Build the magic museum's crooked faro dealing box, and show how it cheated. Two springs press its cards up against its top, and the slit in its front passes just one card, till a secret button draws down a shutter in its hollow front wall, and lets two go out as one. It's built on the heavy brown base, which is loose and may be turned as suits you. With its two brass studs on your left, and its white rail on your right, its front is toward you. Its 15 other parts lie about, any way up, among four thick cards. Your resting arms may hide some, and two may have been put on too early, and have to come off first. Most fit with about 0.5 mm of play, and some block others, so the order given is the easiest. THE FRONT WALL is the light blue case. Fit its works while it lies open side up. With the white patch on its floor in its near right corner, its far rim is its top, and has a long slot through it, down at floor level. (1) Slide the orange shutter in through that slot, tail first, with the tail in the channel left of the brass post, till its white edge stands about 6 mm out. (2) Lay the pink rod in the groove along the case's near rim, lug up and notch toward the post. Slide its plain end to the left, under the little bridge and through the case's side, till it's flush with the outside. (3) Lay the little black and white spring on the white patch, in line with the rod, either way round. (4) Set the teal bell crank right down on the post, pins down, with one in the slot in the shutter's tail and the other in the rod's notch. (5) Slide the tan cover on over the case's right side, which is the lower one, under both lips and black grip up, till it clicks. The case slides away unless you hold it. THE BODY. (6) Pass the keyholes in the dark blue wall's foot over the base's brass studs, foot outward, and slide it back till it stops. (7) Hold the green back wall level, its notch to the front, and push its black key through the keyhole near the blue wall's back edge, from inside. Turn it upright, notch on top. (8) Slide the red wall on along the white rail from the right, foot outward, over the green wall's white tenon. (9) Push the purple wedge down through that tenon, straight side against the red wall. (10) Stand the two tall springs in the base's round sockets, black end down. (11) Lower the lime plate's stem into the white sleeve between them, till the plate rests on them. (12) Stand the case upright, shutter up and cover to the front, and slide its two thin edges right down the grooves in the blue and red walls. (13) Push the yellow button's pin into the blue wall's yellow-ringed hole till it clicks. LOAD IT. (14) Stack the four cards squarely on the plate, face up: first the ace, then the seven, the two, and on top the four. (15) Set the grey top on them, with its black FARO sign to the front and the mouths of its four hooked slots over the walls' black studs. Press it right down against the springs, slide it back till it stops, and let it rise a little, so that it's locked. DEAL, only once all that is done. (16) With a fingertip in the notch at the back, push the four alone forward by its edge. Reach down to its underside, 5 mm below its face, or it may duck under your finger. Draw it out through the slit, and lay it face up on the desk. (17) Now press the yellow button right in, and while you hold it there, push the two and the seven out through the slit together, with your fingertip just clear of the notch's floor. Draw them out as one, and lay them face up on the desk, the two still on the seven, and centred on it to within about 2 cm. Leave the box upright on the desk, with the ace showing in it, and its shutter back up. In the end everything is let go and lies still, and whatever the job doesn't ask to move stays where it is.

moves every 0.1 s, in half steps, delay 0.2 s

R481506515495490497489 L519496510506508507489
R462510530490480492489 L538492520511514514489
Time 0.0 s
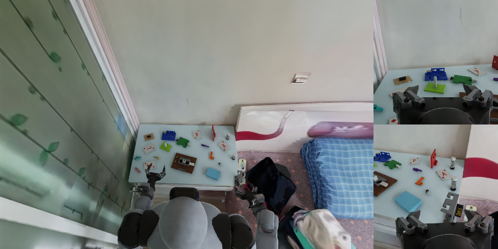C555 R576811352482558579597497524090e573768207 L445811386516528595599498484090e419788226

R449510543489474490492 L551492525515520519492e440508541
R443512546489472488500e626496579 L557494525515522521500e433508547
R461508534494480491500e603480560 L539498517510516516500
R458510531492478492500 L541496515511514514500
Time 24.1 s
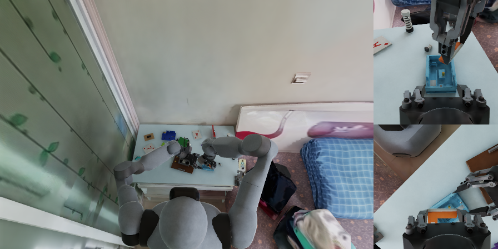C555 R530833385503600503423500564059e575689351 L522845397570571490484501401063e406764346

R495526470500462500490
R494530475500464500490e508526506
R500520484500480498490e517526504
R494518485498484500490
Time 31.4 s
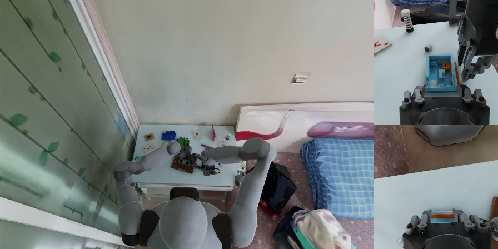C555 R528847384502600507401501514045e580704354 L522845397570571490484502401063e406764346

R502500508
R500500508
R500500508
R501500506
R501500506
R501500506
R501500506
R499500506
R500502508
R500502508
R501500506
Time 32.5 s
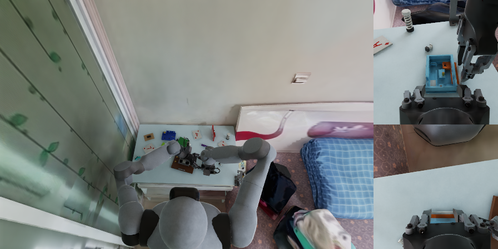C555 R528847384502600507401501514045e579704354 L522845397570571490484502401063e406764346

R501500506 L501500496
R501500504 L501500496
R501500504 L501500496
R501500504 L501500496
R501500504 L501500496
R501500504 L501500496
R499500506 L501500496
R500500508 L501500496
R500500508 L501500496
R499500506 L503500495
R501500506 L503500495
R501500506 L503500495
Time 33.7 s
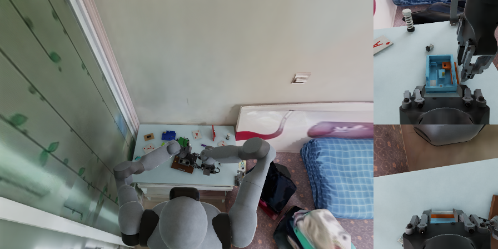C555 R528847385502600507401501514045e579704354 L522845398570571490484502401063e406764346

R501500506 L503500495
R501500506 L503500495
R499500506 L503500495
R499500506 L503500495
R501500506 L503500495
R499500506 L502500493
R499500506 L502500493
R501500506 L503500495
R501500506 L503500495
R499500506 L502500493
R499500506 L502500493
R501500506 L503500495
R501500506 L503500495
R499500506 L502500493
R501500504 L502500493
R500498502 L502500493
L503500495
R500496502 L503500495
R501496504 L502500493
R499498504 L502500493
R500500500 L503500495
R500500498 L503500495
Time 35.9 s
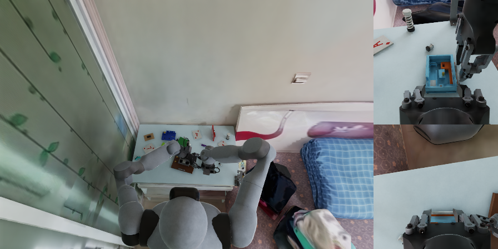C555 R528847386502600508401501514045e579704354 L522845398570571490484502401063e406764346

R497500497 L503500495
R497500497 L503500495
R497500495 L503500495
R499500494 L503500495
R499500496 L503500495
L503500495
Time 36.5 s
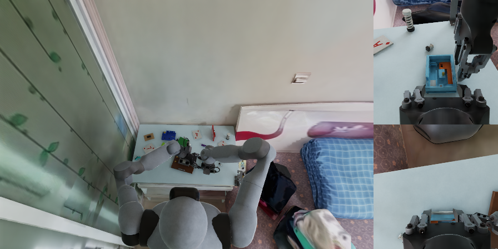C555 R528847386502600508401501514045e579703354 L522845398570571490484502401063e406764346

L503500495
L503500495
R500470498 L503500495
R499440496 L503500495
R508450527502500501460 L503500495
R519478545500500502460 L503500495
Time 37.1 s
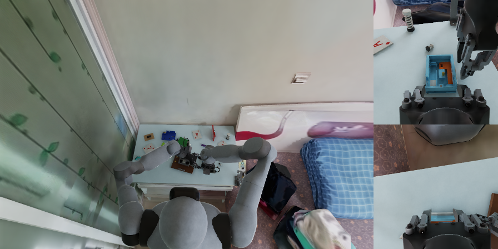C555 R528841385503600507401502514045e580701353 L522845398570571490484502401063e406764346

R523492544500502500468e516510496 L503500495
R520500540502502500487e512516499 L503500495
R513512530 L503500495
R512512526 L503500495
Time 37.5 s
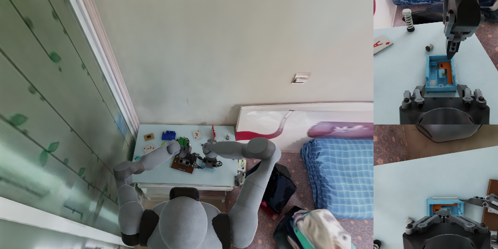C555 R532838393502600507401501514000e583699352 L521845398570571490484502401063e406764346

R511510522 L503500495
R509508519 L503500495
R504506509 L503500495
R501510504 L503500495
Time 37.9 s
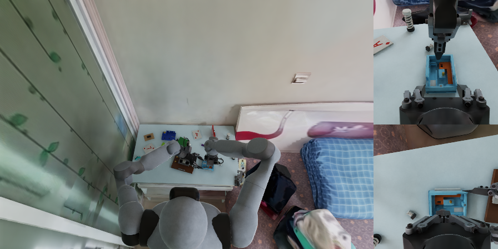C555 R534840397502600507401501515000e583702352 L521845398570571490484502401063e406764346

R500514500 L503500495
R502516500 L503500495
R500514502 L503500495
R500514502 L503500495
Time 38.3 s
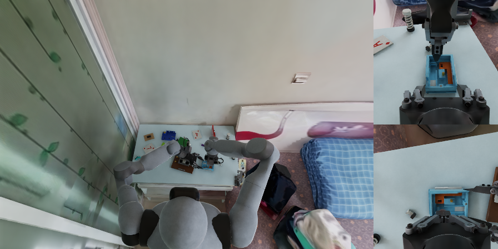C555 R534841398502600507401501514000e582703353 L521845398570571490484502401063e406764346

R500510500 L503500495
R502506500 L503500495
L503500495
L503500495
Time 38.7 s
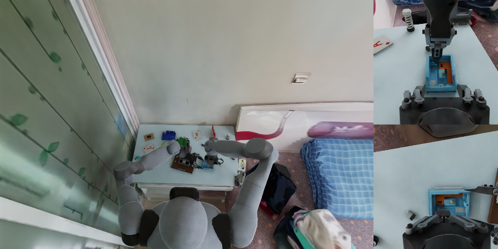C555 R534843398502600507401501515000e582704353 L521845398570571490484502401063e406764346

L503500495
L503500495
L503500495
L503500495
R500504500 L503500495
R498510500 L503500495
R500508500 L503500495
R500508500 L503500495
R500510500 L503500495
R500508498 L503500495
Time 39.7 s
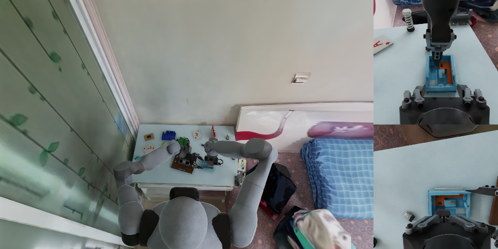C555 R534845398502600507401501514000e581705354 L521845398570571490484502401063e406764346

R500508498 L503500495
R500510500 L503500495
R500508498 L503500495
R500504498 L503500495
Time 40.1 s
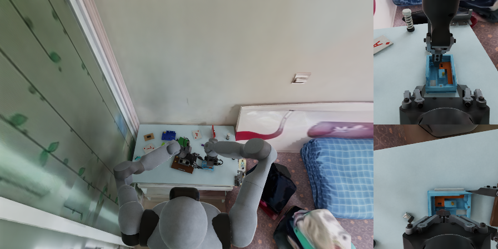C555 R534847398502600507401501514000e581706354 L521845398570571490484502401063e406764346

R500500498 L503500495
R499500496 L503500495
R499500494 L503500495
R499500494 L503500495
